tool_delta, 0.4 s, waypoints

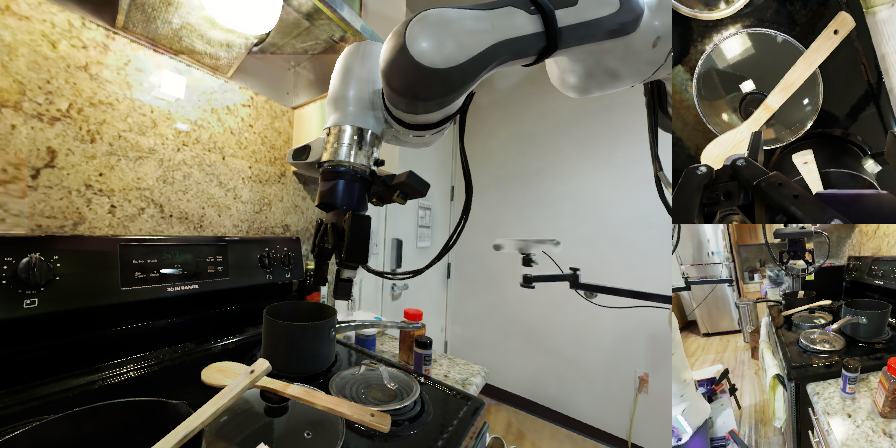R -7 88 366, -10 99 -7, 35 -3 -94, 88. Camera 380, 0 -2 100, 100 -5 0

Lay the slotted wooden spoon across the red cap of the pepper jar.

R367516507501514466500
